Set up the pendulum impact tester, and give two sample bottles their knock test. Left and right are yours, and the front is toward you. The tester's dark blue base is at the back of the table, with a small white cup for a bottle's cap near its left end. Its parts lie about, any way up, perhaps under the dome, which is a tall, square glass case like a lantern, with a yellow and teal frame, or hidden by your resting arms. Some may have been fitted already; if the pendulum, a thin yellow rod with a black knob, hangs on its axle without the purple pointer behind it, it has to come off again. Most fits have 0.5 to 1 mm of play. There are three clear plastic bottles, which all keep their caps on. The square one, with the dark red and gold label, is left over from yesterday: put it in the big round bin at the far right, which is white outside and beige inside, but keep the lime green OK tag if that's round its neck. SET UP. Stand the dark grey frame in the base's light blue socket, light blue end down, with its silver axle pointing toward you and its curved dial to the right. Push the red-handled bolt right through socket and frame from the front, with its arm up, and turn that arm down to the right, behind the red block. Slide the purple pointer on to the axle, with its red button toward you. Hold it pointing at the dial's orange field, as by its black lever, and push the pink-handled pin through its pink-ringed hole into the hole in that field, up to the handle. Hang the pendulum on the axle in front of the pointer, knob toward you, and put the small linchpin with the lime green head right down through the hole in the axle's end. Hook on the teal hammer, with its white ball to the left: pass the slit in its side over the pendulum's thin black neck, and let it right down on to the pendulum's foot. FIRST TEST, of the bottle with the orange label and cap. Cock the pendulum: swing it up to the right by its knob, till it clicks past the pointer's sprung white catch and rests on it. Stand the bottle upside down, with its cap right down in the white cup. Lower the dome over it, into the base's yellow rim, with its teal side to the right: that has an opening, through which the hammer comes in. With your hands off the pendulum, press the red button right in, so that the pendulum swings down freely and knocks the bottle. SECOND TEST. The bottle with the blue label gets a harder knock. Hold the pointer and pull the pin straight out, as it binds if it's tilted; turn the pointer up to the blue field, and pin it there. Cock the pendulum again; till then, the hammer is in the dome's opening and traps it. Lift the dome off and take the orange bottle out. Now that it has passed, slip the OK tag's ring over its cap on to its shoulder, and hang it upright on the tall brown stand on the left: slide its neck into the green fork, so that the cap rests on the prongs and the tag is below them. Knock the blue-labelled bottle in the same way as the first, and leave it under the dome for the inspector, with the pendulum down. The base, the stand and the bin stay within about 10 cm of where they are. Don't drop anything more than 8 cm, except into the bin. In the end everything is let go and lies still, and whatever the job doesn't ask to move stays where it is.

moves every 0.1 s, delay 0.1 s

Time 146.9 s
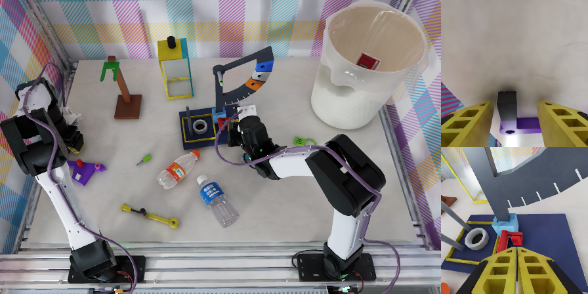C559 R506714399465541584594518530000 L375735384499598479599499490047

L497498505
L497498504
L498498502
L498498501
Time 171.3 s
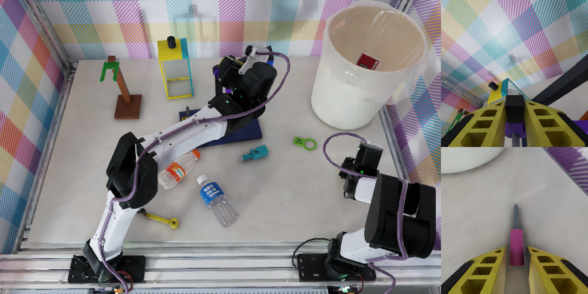C559 R602735371531571563589502454013 L504662416473516595582555514018

R499501499499500500488
R499501499499500500488
R499501499499500500488
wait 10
R500491499
R500480499
R498470498500500501490
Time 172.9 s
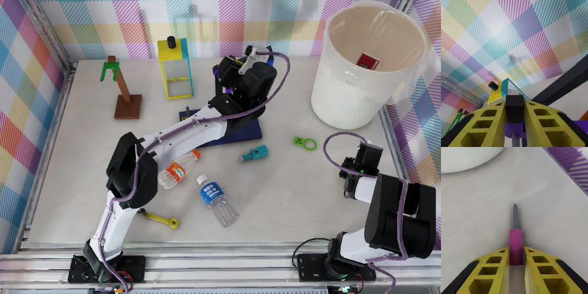C559 R602734370531573561589502454013 L504662416473516595582555514018

R497462501
R481463503503496506490
R465468504502493510490
R454476504502490514490
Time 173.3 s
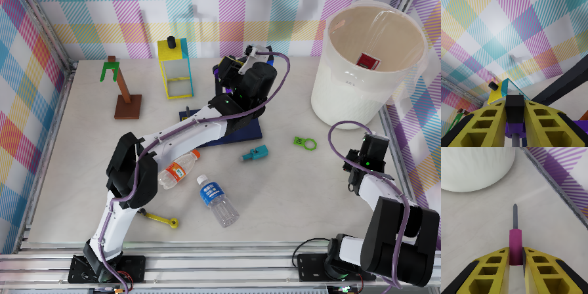C559 R599721372529571564590504456013 L504662416473516595582555514018

R450481505503490517490
R451483506503490518490
R450481508504490519490
R450477510506490519490
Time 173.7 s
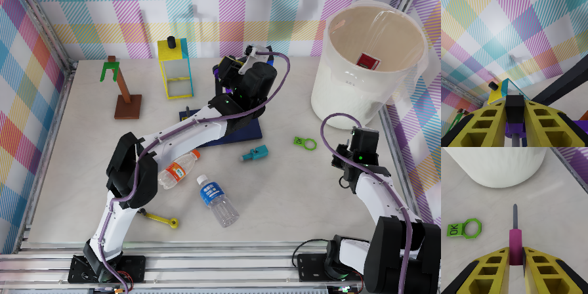C559 R585717373513574566593515465013 L504662416473516595582555514018

R449475511507490519490
R463480508506493515490
R463479508506493515490
R460477509506492516490
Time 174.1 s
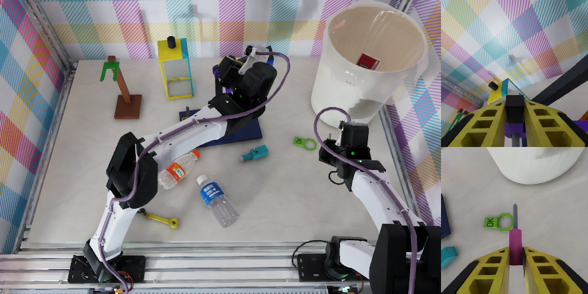C559 R574713375499573568592527472013 L504662416473516595582555514018

R451472511508490518490
R462475510507493515490
R462475510507493515490
R460474511507492516490
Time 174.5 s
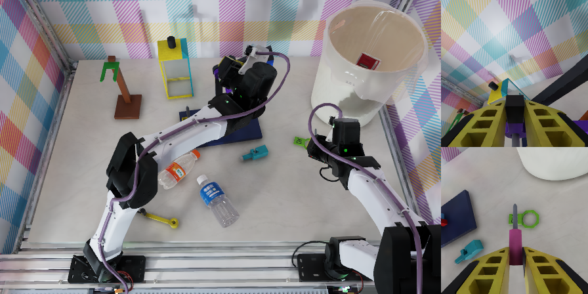C559 R564709377487570570590537479013 L504662416473516595582555514018

R452470513508490518490
R463475512507492515490
R461475513508492515490
R458473514508491517490
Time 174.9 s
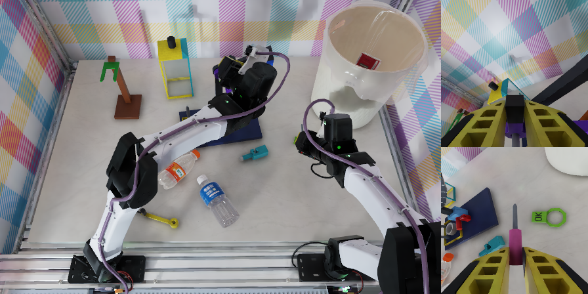C559 R554705378475567570587547486013 L504662416473516595582555514018

R449468516509489519490
R461469515509491516490
R460468515510491516490
R457467515510491517490
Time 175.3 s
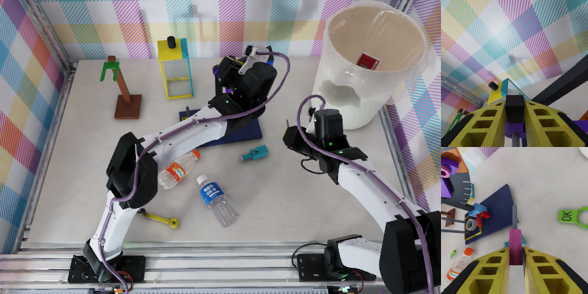C559 R544701380464563569583556493013 L504662416473516595582555514018

R451466515510489518490
R461469513509491516490
R467469515509492515490
R470471517509493513490
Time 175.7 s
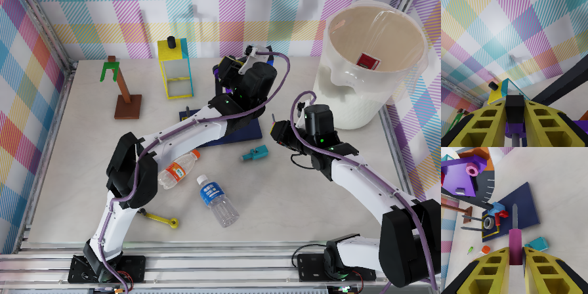C559 R534698382453557568577564499013 L504662416473516595582555514018

R469472517509493513490
R471473515508493512490
R477474512508494510490
R482476513508495509490
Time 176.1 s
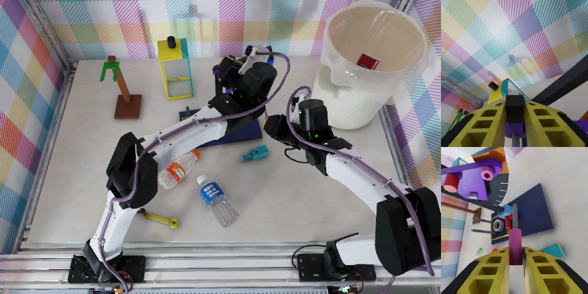C559 R529696386448553567573568502013 L504662416473516595582555514018

R485478513507495508490
R486480513507495507490
R487481513506496507490
R488481514507496506490
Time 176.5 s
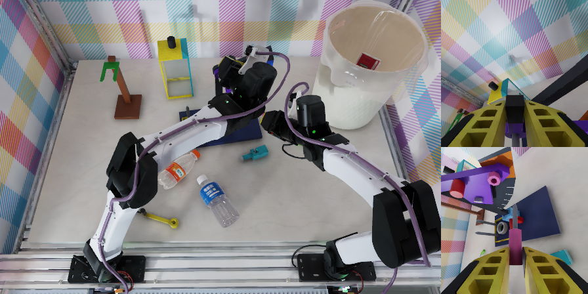C559 R527695388447552567572569503013 L504662416473516595582555514018

R488481514507496506490
R489481511507496506490
R490482508506496506490
R491482506506496506490
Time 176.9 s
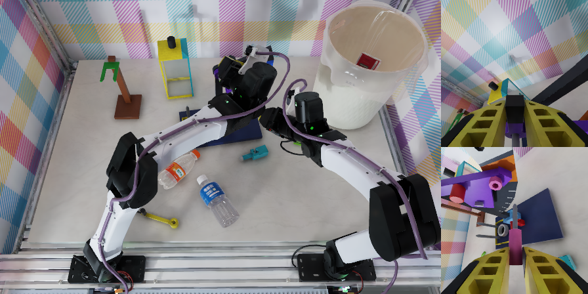C559 R526695390447552567572569504013 L504662416473516595582555514018

R491482506506497506490
R491483506506497506490
R491483506506497506490
R493484505506497505490
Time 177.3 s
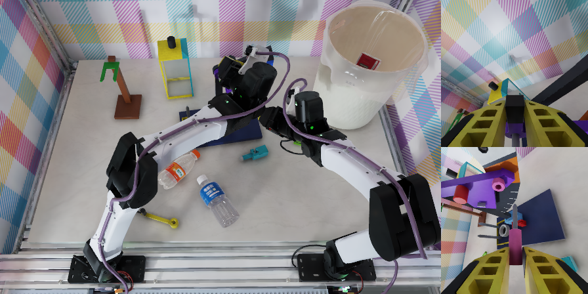C559 R525693391445550567571571506013 L504662416473516595582555514018

R495488504505498504490
R497492502503499502490
R498496501
hold
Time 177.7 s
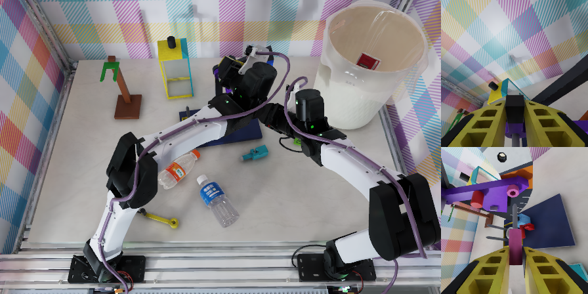C559 R524690392442545568568573510013 L504662416473516595582555514018

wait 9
R501500502
R500499505501501500490
R499500507
R499503508
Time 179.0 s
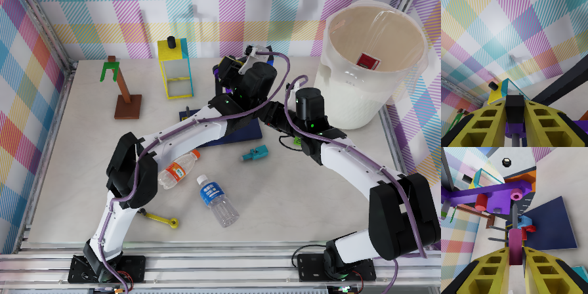C559 R523689393442544569568573510013 L504662416473516595582555514018

R499502510
R499499509
R499497507
R500497504
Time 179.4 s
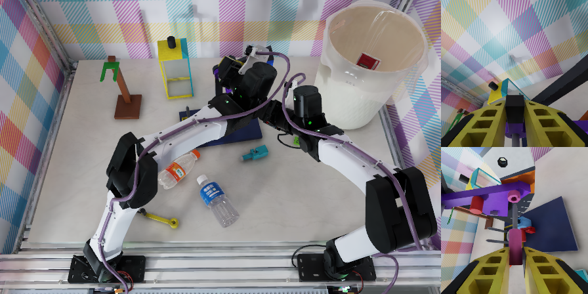C559 R523690395442545568568573510013 L504662416473516595582555514018

R500499503
R500500502
R500500502
hold
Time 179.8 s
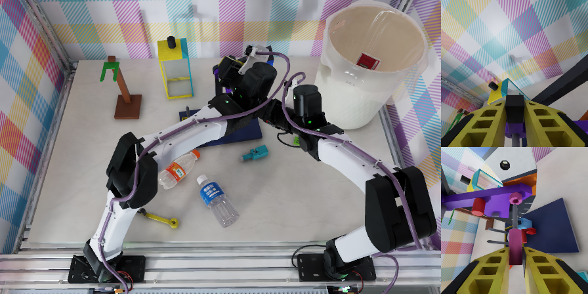C559 R523690395442544568568573510013 L504662416473516595582555514018

hold
hold
hold
hold
